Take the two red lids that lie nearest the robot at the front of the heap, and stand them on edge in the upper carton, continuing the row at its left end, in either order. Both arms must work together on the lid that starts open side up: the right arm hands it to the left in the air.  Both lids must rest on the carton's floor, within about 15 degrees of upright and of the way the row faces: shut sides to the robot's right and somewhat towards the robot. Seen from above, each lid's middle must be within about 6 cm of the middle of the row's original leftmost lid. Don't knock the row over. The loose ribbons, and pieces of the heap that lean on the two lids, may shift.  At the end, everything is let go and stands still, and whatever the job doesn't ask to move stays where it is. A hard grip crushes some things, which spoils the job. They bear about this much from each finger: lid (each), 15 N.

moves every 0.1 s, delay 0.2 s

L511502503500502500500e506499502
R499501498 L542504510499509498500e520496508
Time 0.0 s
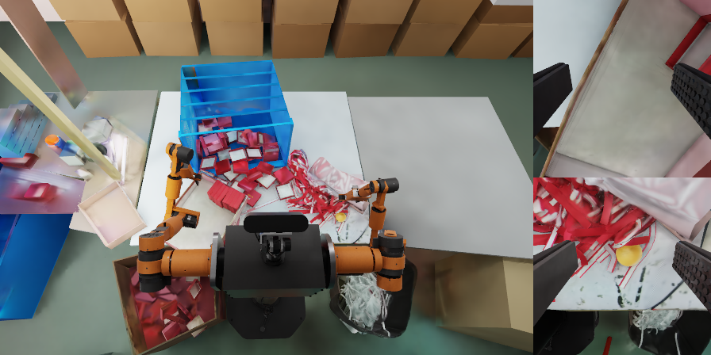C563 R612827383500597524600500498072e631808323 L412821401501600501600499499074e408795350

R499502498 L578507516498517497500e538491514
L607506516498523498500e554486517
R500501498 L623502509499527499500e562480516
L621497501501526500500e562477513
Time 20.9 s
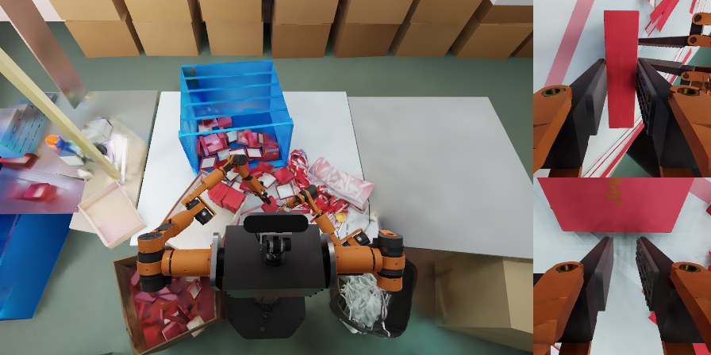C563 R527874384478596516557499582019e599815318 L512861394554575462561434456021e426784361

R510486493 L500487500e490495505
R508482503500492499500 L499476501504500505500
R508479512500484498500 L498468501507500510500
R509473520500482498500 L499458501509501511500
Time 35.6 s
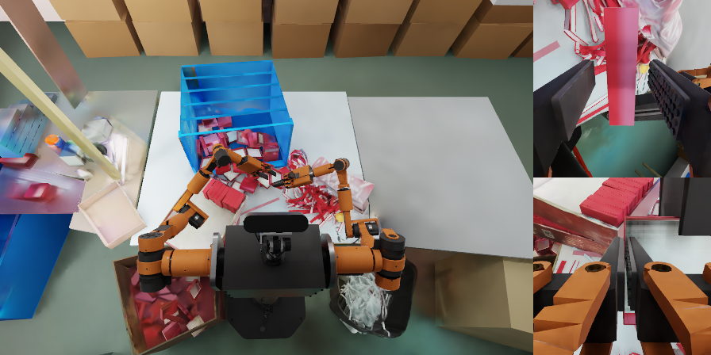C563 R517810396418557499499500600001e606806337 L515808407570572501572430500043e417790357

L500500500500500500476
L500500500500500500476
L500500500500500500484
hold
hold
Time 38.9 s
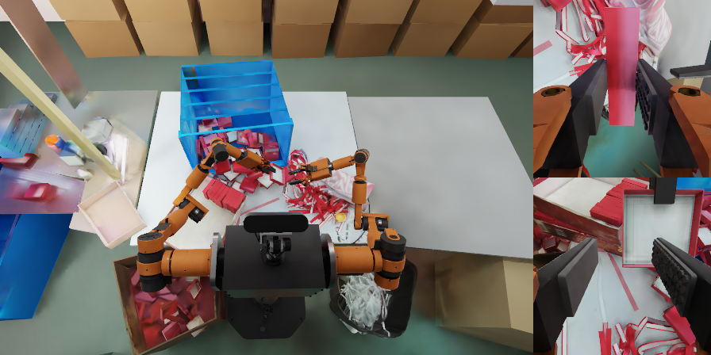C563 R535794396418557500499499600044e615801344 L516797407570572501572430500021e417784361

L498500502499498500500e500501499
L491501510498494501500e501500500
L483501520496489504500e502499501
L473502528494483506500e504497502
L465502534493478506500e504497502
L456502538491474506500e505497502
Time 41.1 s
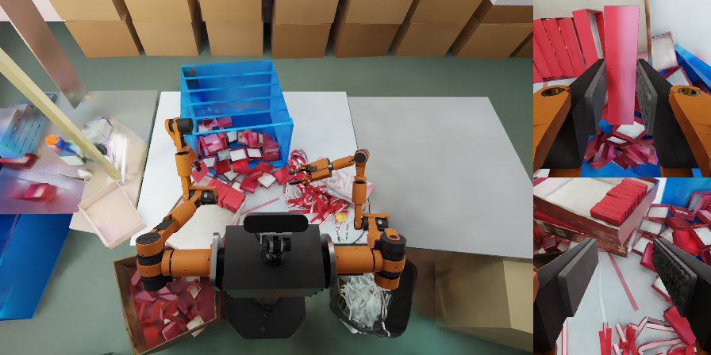C563 R535794396418557500499499600044e615801344 L422806413513599496420513559021e430776365

L499500497e501499500
hold
hold
hold
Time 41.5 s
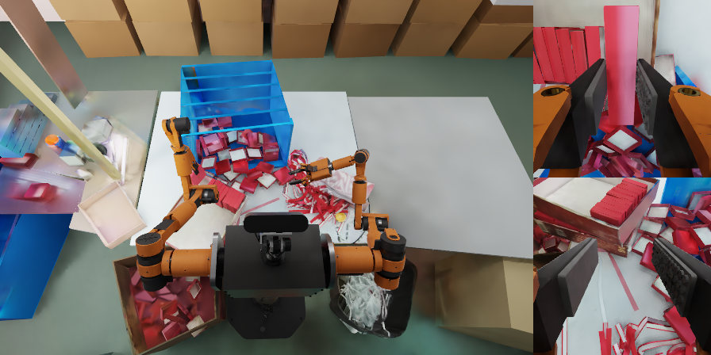C563 R535794396418557500499499600044e615801344 L421806411514599492417516553021e431777365

hold
L503516500e503510493
L511552499e508530477
L517578495e512542464
L515566491e511535468
L507529494e505516484
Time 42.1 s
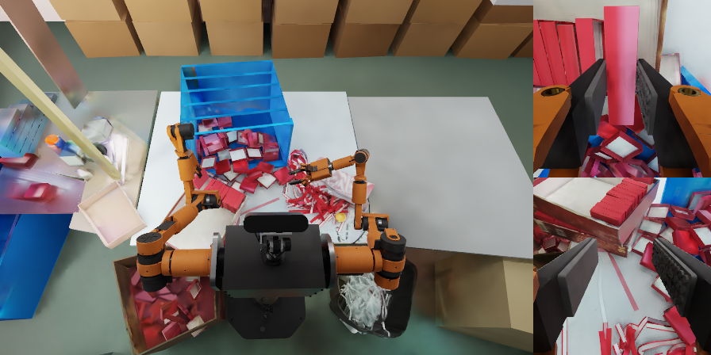C563 R535794396418557500499499600044e615801344 L425824411514599493416515552021e433783360

L501506498
hold
hold
hold
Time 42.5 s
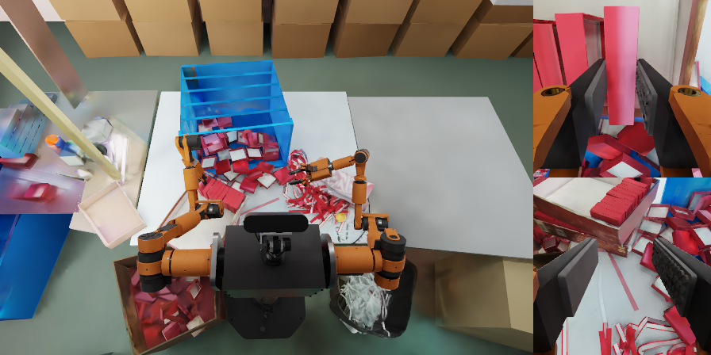C563 R535794396418557500499499600044e615801344 L426832409514599492416516552021e435790353

L501502500e501502498
L503506498e503504495
L503508497e503505495
L502505499e501503497
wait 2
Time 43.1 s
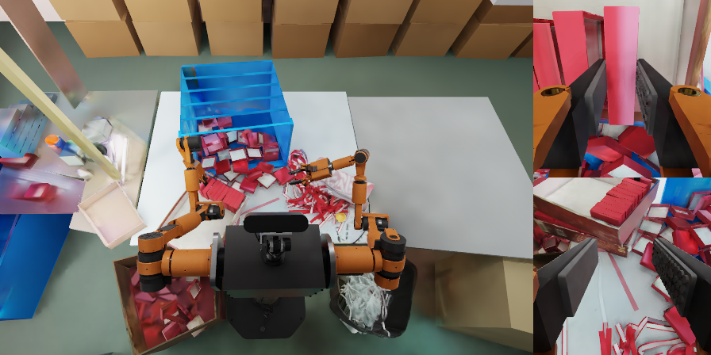C563 R535794396418557500499499600044e615801344 L427834409514599492416516553021e435790353

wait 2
L500500500500500500509
L500500500500500500509
L500500500500500500507
hold
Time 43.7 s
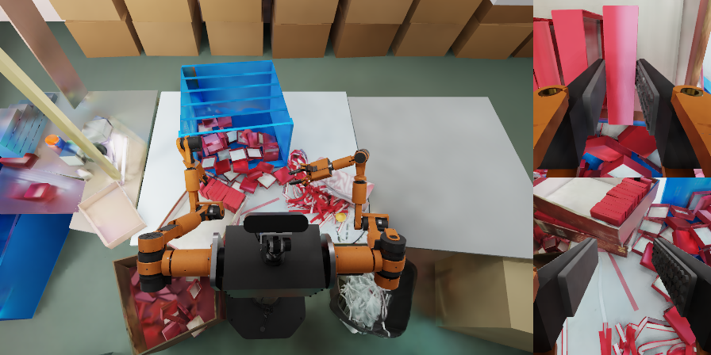C563 R535794396418557500499499600044e615801344 L427834409514599492416516553028e435790352

hold
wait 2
L500496500
L499493500
L498488501
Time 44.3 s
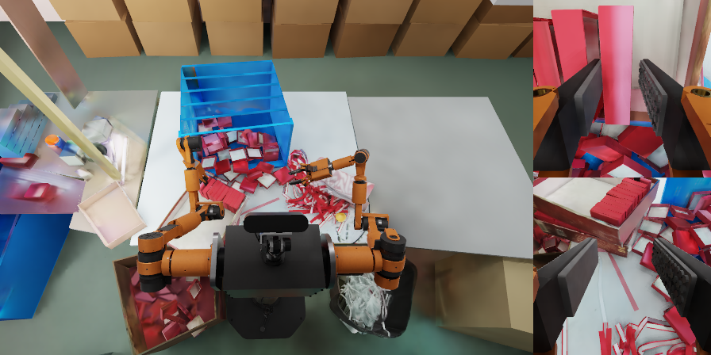C563 R535794396418557500499499600044e615801344 L427834409514599492416516553029e435790353

L498484502
L499470501500500500516
L500457500500500500516
L500450501501500500531
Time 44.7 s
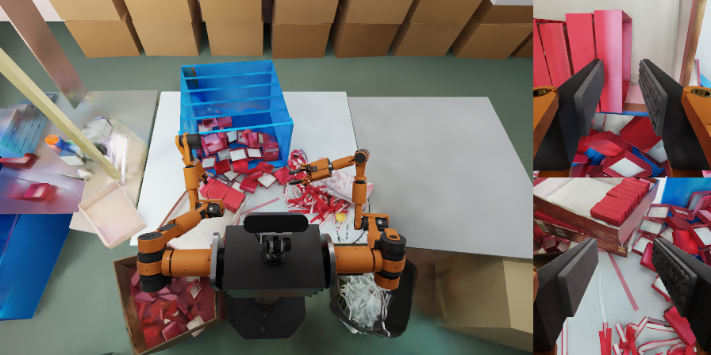C563 R535794396418557500499499600044e615801344 L427826409514599491417516553033e435786356

L499449501501500500523
L500469501500500500515
L500491501
hold
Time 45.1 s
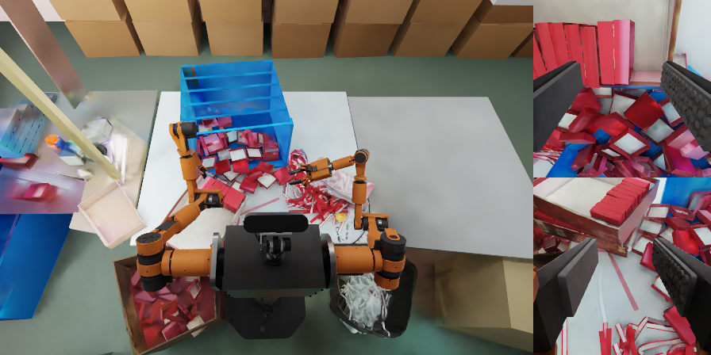C563 R535794396418557500499499600044e615801344 L427807409514599493417515553064e435778363

hold
hold
hold
hold
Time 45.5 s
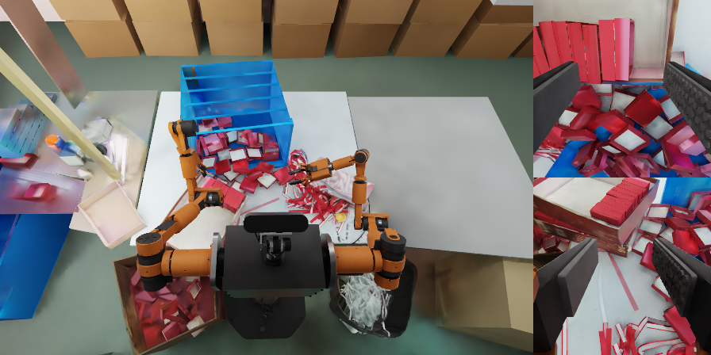C563 R535794396418557500499499600044e615801344 L427807409514599492417516553064e435777364

hold
hold
hold
hold
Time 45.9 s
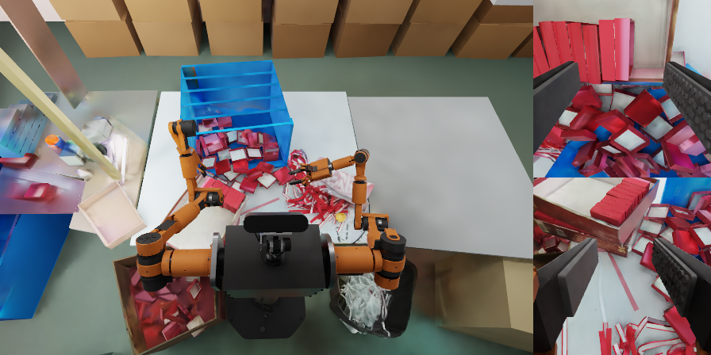C563 R535794396418557500499499600044e615801344 L427807409514599492417516553064e435777364

hold
hold
hold
hold
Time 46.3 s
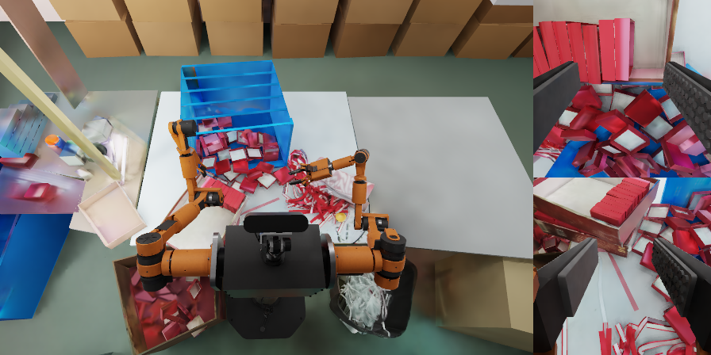C563 R535794396418557500499499600044e615801344 L427807409514599492417516553064e435777364

done
